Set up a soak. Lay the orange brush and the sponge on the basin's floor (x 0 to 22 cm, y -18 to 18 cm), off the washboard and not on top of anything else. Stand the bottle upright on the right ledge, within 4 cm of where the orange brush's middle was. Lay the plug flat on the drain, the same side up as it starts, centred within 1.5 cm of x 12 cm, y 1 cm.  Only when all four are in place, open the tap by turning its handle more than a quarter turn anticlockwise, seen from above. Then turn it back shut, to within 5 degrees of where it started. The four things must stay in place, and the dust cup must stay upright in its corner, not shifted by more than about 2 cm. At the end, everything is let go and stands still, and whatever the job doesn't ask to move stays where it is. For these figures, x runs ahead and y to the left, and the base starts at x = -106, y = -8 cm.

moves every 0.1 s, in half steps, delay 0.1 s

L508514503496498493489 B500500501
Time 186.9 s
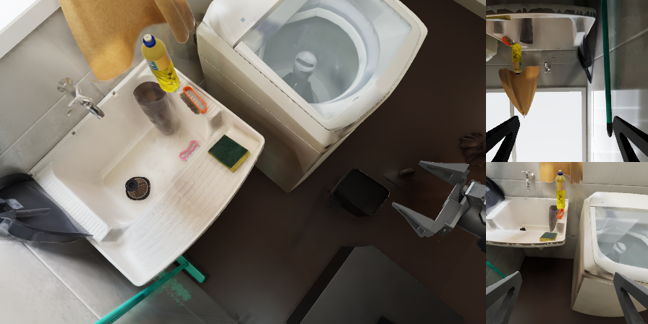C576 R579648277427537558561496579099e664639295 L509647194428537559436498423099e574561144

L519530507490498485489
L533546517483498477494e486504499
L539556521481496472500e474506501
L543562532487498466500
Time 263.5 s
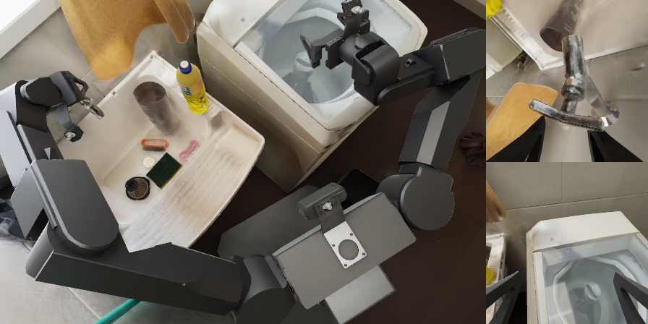C576 R543648369452537580585496553099e629648352 L401665340511581557409531473044e443611253

hold
L502502501499500502495
L502502501500500500495
L503502499500500500490
L501502498500498500490
L501502498500500500490
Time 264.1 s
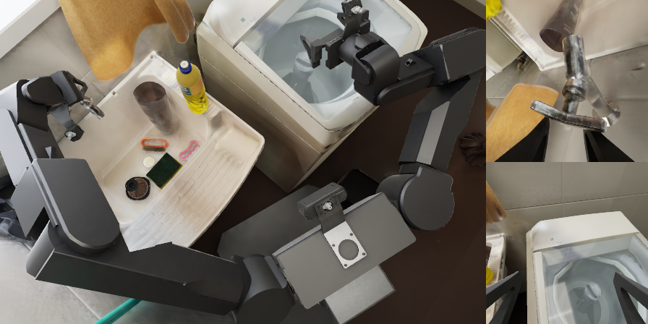C576 R543648369452537580585496553099e629648352 L401666340511582556409531473033e443611254

L500502500500500500490
L498500499500500500490
L500500500500500500490
L502500501500500500490
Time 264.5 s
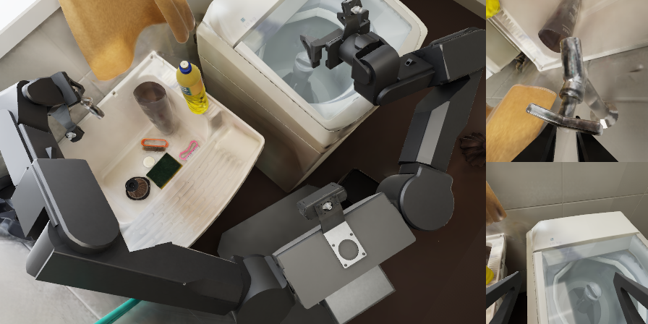C576 R543648369452537580585496553099e629648352 L400666340511582556409531472018e443611254

L502500501500500500492
L500502500500500500494
L501504498500500500495
L501502498500500500495
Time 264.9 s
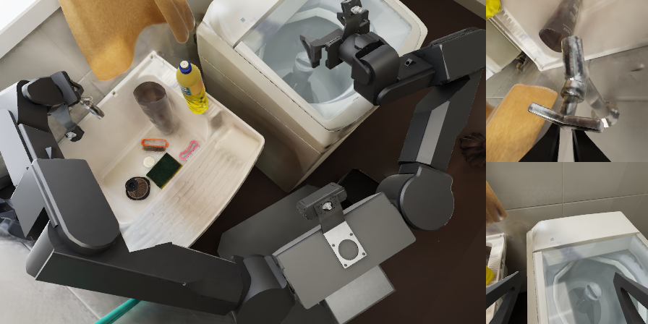C576 R542648369452537580585496553099e629648353 L401666340511582556409531473012e443611254

L498502499500492500505
L497502498500486500500
L497502498500476500500
L495502497500466500500
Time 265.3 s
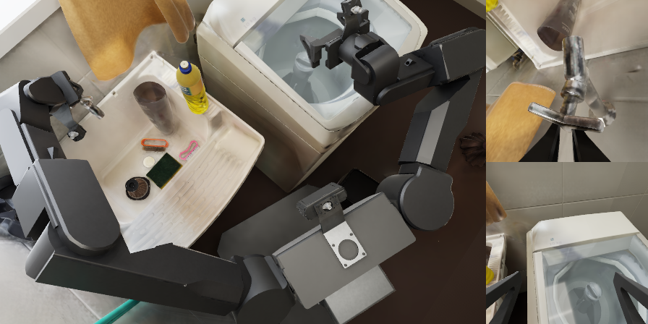C576 R542648369452537580585496553099e629648353 L400666340507582557411531466012e444609253

L494502494499464502500
L494502494500464500500
L495504493500464500500
L495504493499464502500
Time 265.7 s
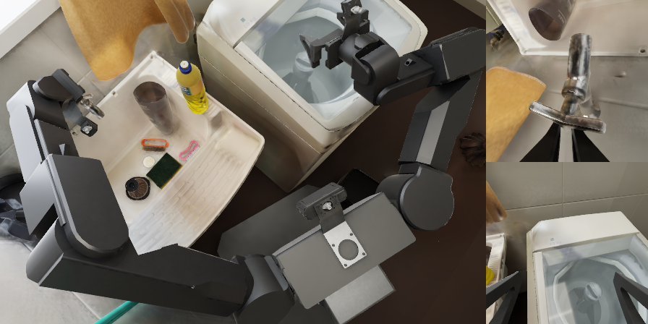C576 R542648369452537580585496553099e629648353 L399666339491582557424532443011e449605253

L495502493499464502500
L495504493499464502500
L495502493499464502500
L496502491499464502500
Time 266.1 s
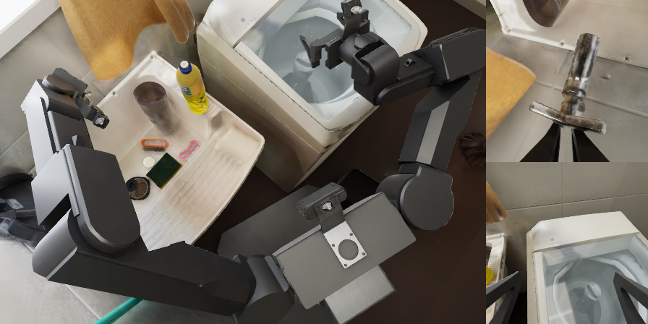C576 R542648369452537580585496553099e629648353 L397666338476582552444532424011e454601255

L498502492499464502500
L498502492497466501500
L498502492498466499500
L498502495500464500500
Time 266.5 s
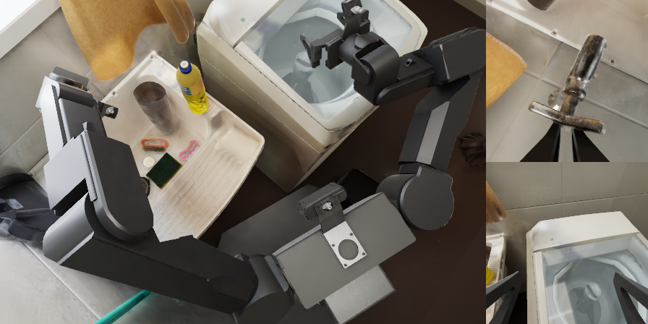C576 R543648369453537580585496552099e629648352 L396666336462582544466532411011e459600259

L500500496500464500500
L499498497500464500500
L501498498500464500500
L502498496500464500500
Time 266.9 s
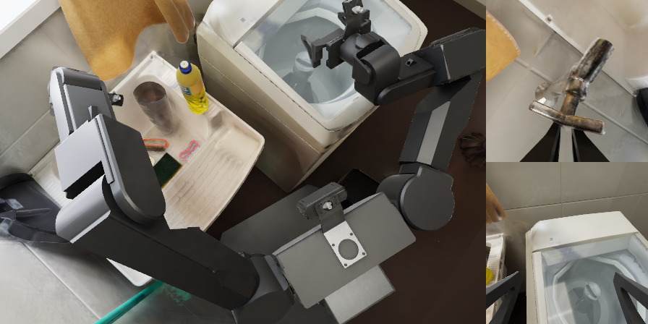C576 R543648369453537580585496552099e629648352 L395666334452582532493532406011e463600264

L502498496500464500500e500514521
L502498496497464501500e497518521
L503498499501464498500
L503498499501464498500
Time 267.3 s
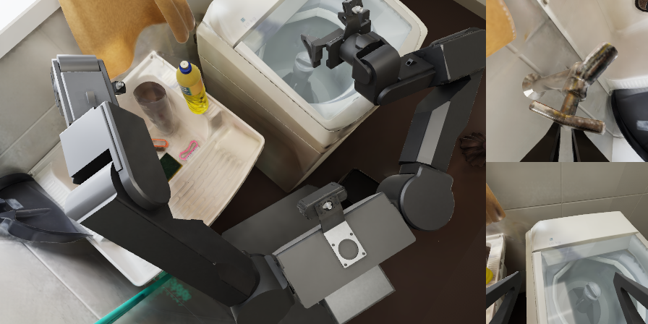C576 R543648369453537580585496552099e629648352 L395666333445582517519532407011e464603269

L504498497499464502500
L504498497499464502500
L501498498497472501500e503520527
L501498498496480503500e496518516
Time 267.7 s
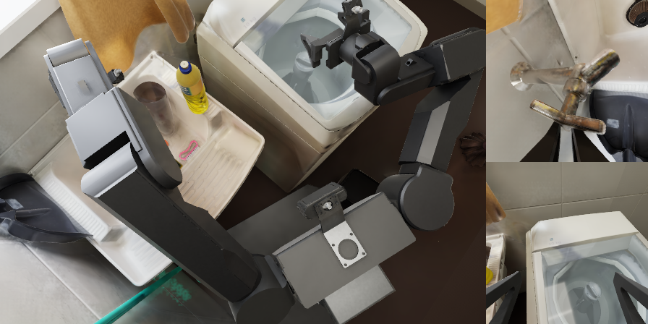C576 R543648369453537580585496552099e629648352 L396666331443582502544532416011e467606276

L501500503503490499500
hold
hold
hold
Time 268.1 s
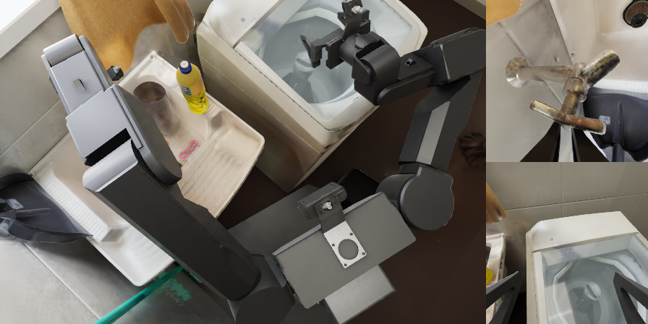C576 R543648369453537580585496552099e629648352 L396666330443582497549532419011e466607277

L500500504500506500500
L500502504500514500500
L500502509501526498500
L500506509502534496500e451490443
L501506507505534496500e445492438
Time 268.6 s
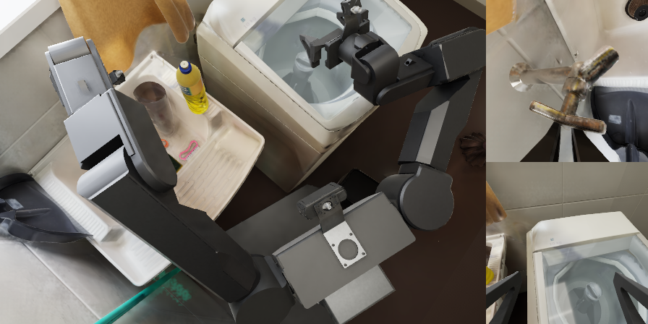C576 R542648369452537580585496553099e628648353 L396666331442581503536530412011e464606274

L501506507507536492500
L502506508504536497500
L502506505504536497500
L502506505501536498500
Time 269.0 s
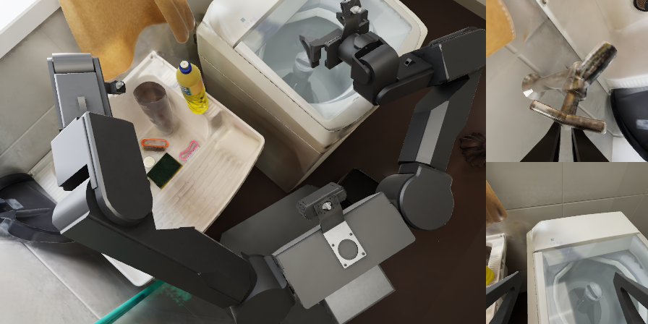C576 R542648369452537580585496553099e628648353 L395666333446582519512531406011e456605263

L500506504501536498500
L500506504501536498500
L501506503501536498500
L501506503501536498500
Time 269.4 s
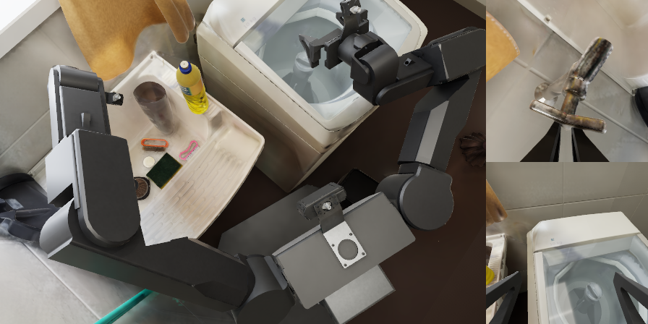C576 R542648369452537580585496553099e628648353 L396666335454582533487531406011e452604257

L503506504500536500500
L502506501500536500500
L503506502500536500500
L503506502500534500500
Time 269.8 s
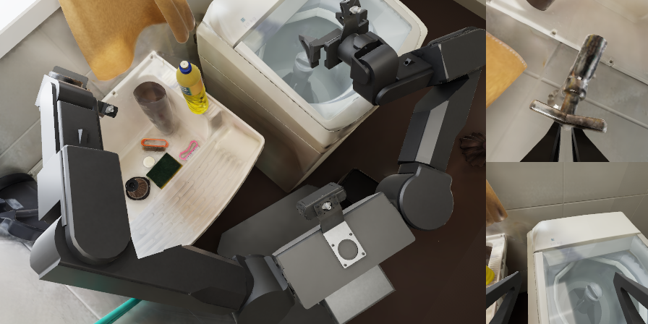C576 R542648369452537580585496553099e628648353 L396666337465582545461531413011e449604252

L503506502500534500500
L503504502500536500500
L504504500501536498500
L503506499501534498500
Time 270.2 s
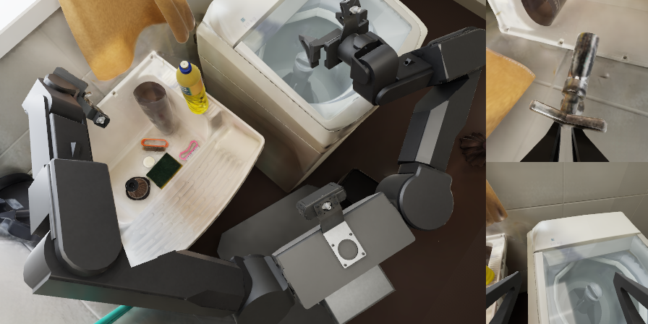C576 R542648369452537580585496553099e628648353 L397666338478582553439531427011e446605248

L503504499501534498500
L504504500499534497500
L504502500499536497500
L506502501501536498500
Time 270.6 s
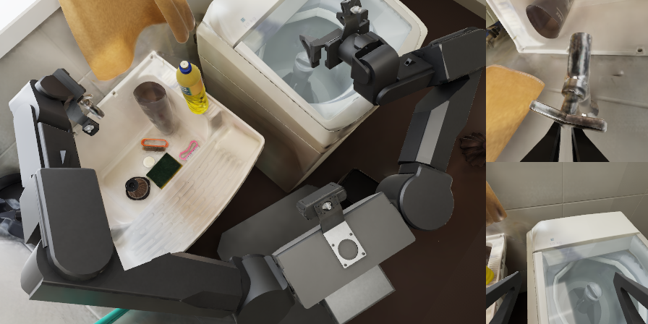C576 R542648369452537580585496553099e628648353 L399666339492582557422530446011e442609247

L506502501501536498500
L506502501501536498500
L506502501501536498500
L506502501501536498500
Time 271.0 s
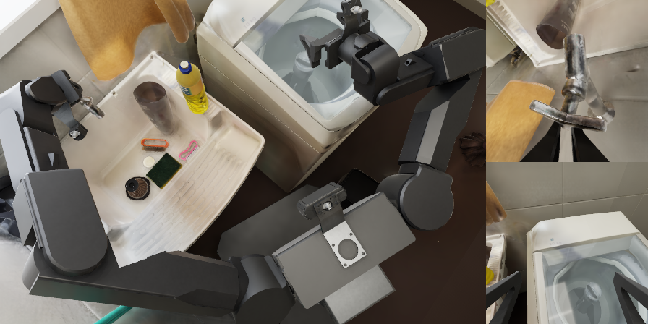C576 R542648369452537580585496553099e629648353 L400666340508582557410530469011e438613248

L507502499498536499500
L506502501500528500500
L504502500500522500500
L504502500500514500500
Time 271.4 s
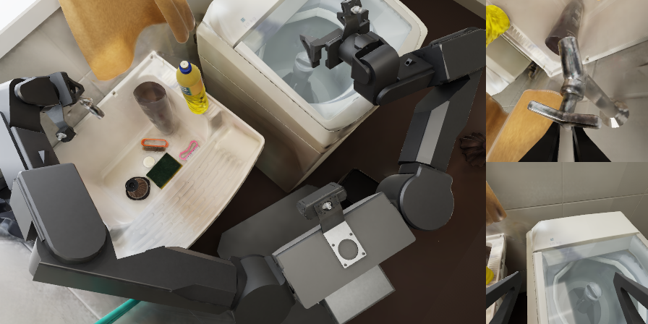C576 R542648369452537580585496553099e629648353 L401666340520582553405530490013e435618251

L504504500500506500500
L504504502
L505504503
L505504503
L506504501
L504504502
L504504502
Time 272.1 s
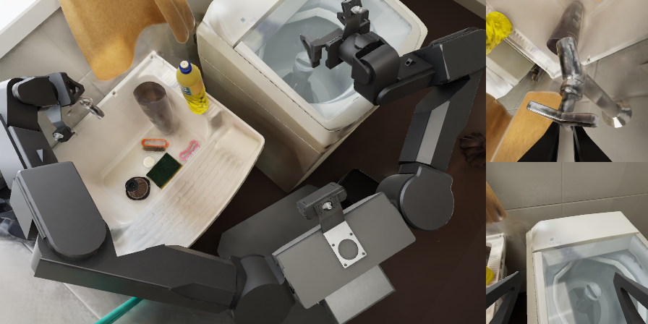C576 R543648369452537580585496552099e629648353 L401666340522582553405530493014e435619252

L504504502
L504504500
L504504500
L503504499
L504504500
L503504499500500500527
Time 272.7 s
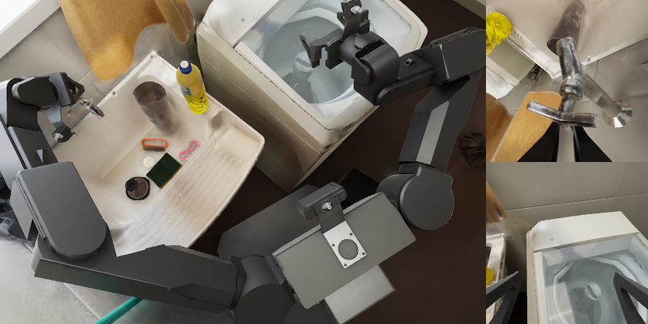C576 R542648369452537580585496553099e629648353 L402666340522582553405530494014e435619252

L503504499500500500527
L498502499500498500518
L491494500
L489496499
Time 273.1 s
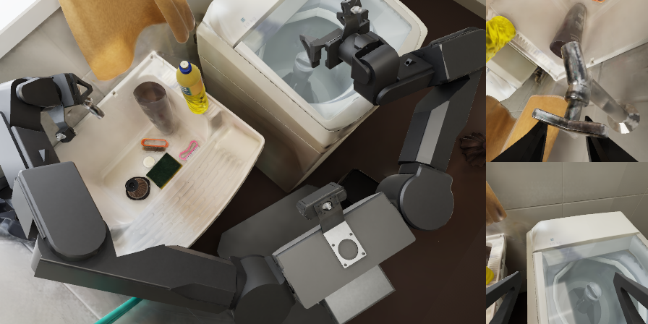C576 R542648369452537580585496553099e629648353 L403667340524582552405531495039e435619252

L491498500
L494500499
L493482492500492500500
L490464485500484500500
L495450481502480501500
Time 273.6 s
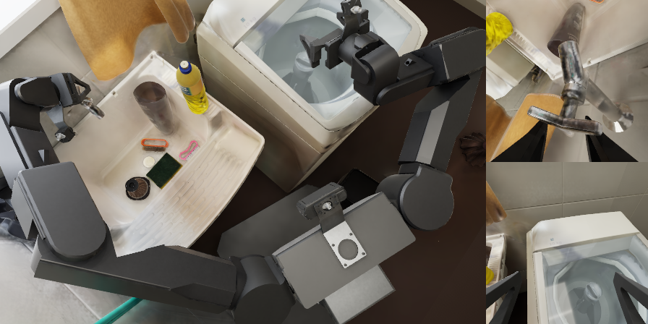C576 R542648369452537580585496553099e629648353 L402665339521583552405531490039e435618251

L499452481503478499500
L500470479501482498500
L500476479500484500500
L500488484498490499500
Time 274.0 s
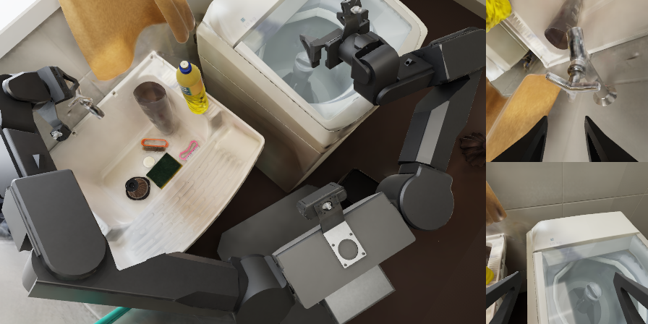C576 R542648369452537580585496553099e629648353 L400656337512582556408530475039e438612246

L503496490
L500506496
L500506496
L500506496
L500506496
L500504496
L502504497
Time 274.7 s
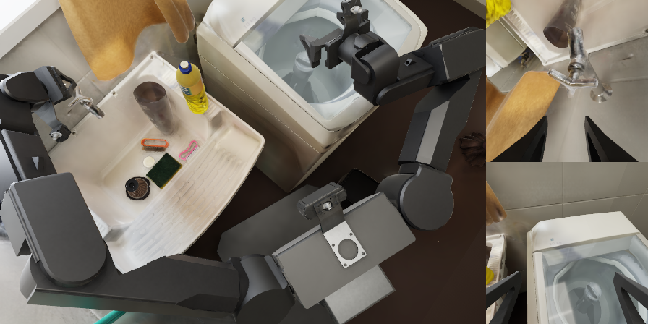C576 R542648369452537580585496553099e629648353 L400655336510582556409530473039e439611244

L499502497
L501500498
hold
hold
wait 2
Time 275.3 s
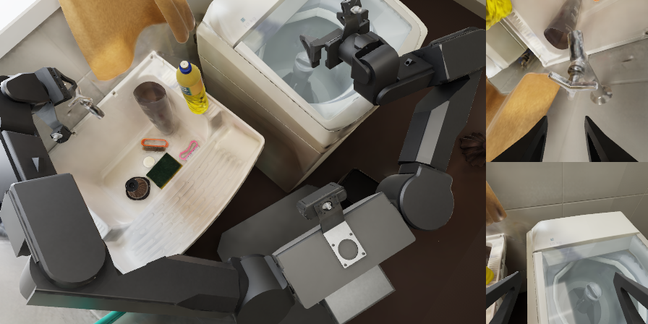C576 R542648369452537580585496553099e629648353 L400655335511582556409530473039e439611244

hold
hold
hold
hold
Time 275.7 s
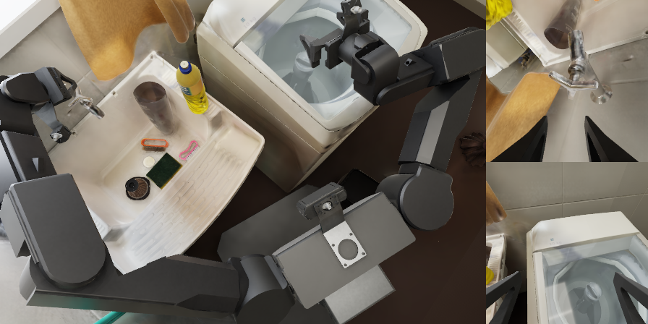C576 R542648369452537580585496553099e629648353 L400655335511582556409530473039e439611244

hold
hold
hold
hold
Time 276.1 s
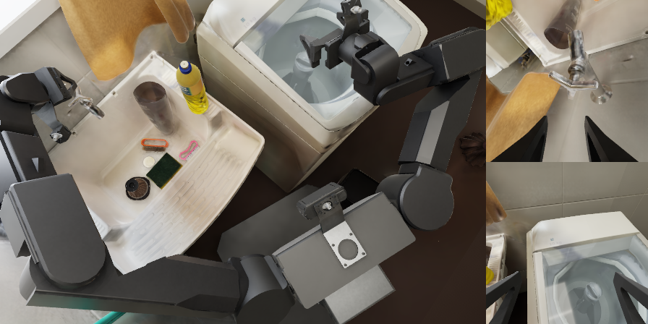C576 R542648369452537580585496553099e629648353 L400655335511582556409530473039e439611244

hold
hold
hold
hold
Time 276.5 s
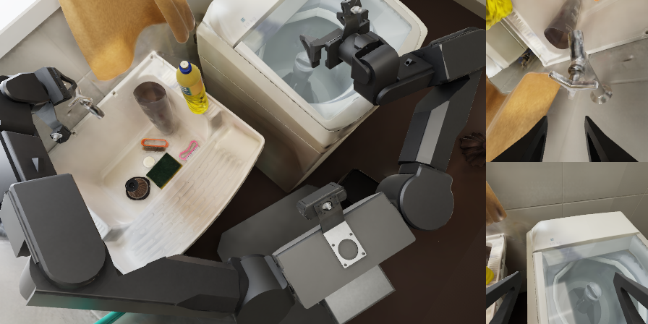C576 R542648369452537580585496553099e629648353 L400655335511582556409530473039e439611244

done
